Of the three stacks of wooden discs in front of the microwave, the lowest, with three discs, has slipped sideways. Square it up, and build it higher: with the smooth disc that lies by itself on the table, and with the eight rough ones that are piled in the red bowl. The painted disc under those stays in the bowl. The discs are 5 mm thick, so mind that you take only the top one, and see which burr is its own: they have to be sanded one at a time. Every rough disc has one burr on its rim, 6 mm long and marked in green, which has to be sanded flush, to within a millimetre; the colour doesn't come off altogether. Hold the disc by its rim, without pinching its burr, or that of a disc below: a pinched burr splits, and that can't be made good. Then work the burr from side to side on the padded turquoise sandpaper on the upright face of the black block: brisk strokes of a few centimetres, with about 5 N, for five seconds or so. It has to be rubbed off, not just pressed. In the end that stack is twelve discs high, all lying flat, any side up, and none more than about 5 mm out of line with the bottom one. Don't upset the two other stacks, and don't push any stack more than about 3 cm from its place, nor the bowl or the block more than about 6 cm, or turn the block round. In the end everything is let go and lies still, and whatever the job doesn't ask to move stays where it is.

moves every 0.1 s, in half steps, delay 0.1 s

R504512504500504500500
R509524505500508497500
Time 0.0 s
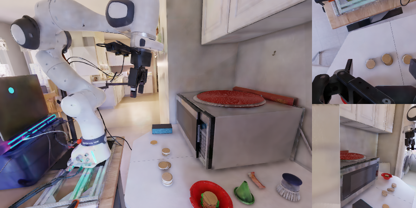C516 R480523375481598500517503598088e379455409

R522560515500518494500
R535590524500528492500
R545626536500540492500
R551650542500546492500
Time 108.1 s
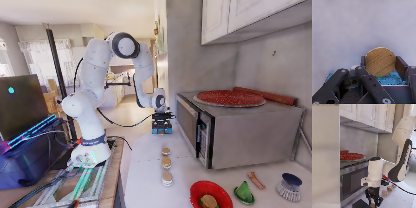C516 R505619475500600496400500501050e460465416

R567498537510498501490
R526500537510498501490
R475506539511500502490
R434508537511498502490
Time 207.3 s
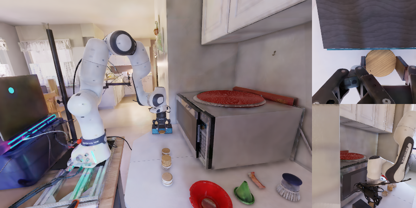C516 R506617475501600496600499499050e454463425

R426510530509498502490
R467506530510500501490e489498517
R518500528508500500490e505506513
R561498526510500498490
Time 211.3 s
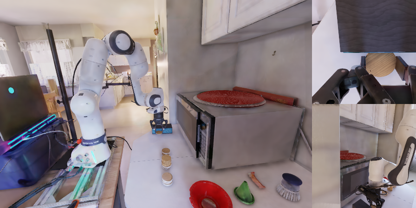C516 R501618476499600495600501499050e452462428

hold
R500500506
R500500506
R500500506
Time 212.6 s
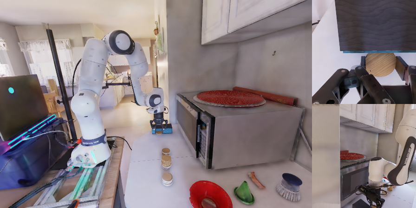C516 R501618476499600495600501499050e451462429

hold
R500500489507500498490
R500500473513500498490
R503492429510500498490
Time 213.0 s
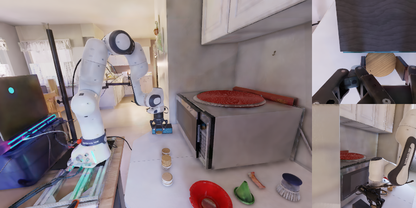C516 R501618476500600497600500499050e451462428

R508484388507500498490
R510472341
R509464310
R507458294
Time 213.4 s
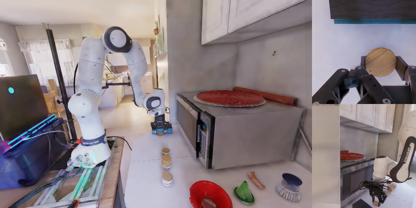C516 R504617463501600502600499499050e449459422

R504454292
R500454296
R497454299
R493456304496500504490
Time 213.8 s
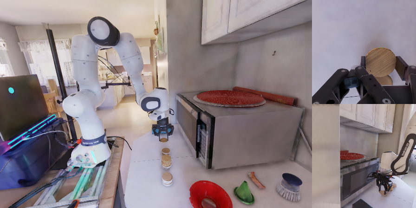C516 R508611434503600502600497499050e442454413

R492458305495500506490
R490466328496500507490
R487476352498500509490
R483500397498500509490
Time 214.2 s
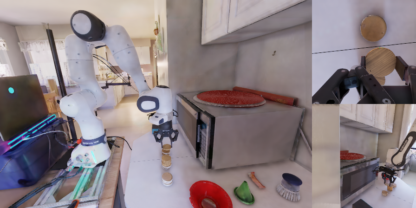C516 R511605407504600501600496499050e435452408

R483522433499500510490
R483534463499500510490
R485540478499500510490
R488540481500500508490
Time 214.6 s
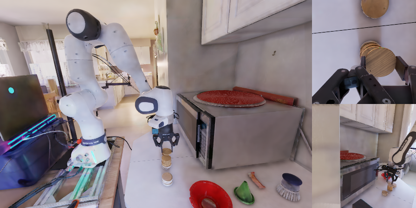C516 R510605399504600501600496499050e434452406

R492538479499500507490
R493532478499500507490
R493528478499500507490
R495522479497500506490
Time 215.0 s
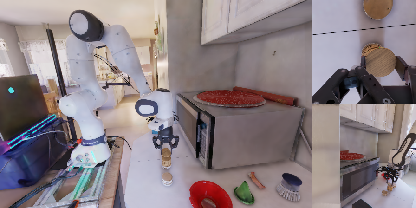C516 R510608399503600501600497499050e437453405

R495520479497500506490
R492518479497500506490
R492516479497500506490
R492514482
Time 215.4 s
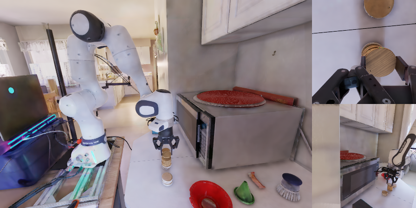C516 R510609398503600501600497500050e438453404

R495510487
R497506494
hold
hold
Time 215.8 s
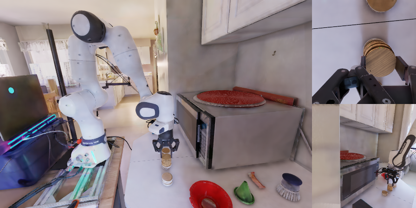C516 R509611396501600500600499499050e440454403

R497496503
R497496503
R497496503
R497496503
R499496501
R500496503
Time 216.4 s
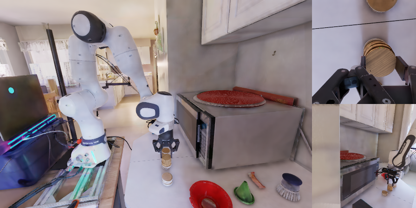C516 R509611396500600500600500499050e440454403

R500496503
R500496503
R499496501
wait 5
R497500500500502500538
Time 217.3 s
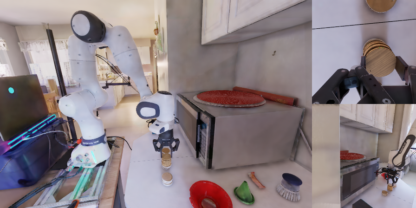C516 R509610396500600500600500499050e440454403

R497500500501502501538
R497500500501500501537
R499500501500500500527
R500488500501500499517
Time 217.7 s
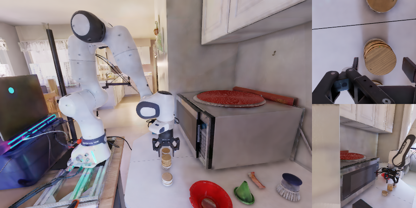C516 R509610396500600500600500499075e440454403

R499476501501500499507
R486444501
R473418497
R453408495
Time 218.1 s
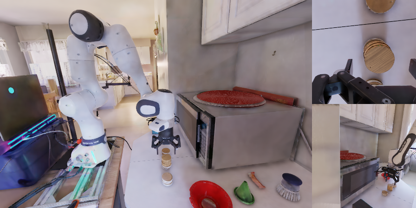C516 R509607397500600500600500498088e436453405

R439410493
R440432494
R447452495
R467474497
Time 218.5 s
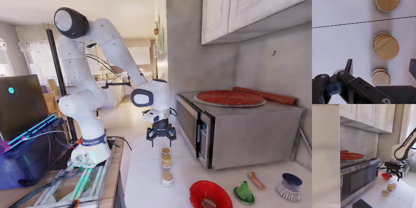C516 R502595396500600500600500498088e420449410

R482488499
R493498499
hold
hold
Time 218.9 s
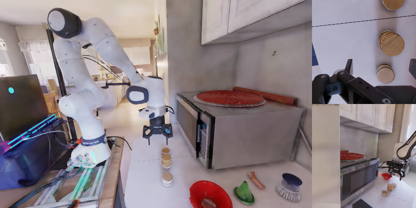C516 R499593395500600499600500498088e413448412

hold
hold
hold
hold
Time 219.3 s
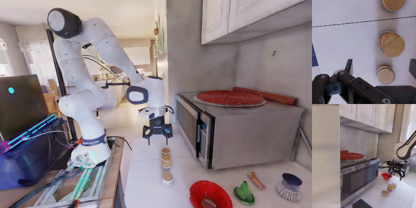C516 R499593395500600500600500499088e413448412

hold
hold
hold
hold
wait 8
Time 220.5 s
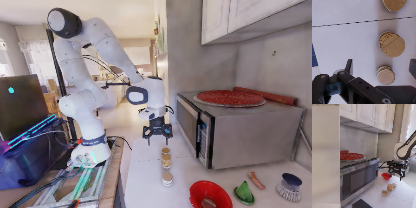C516 R499593395500600501600500499088e414448411

hold
hold
hold
hold
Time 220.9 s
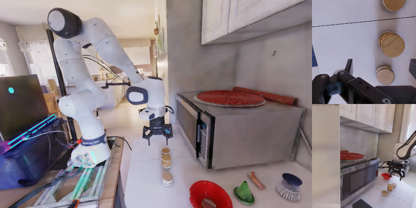C516 R499593395501600500600499499088e414448411

done
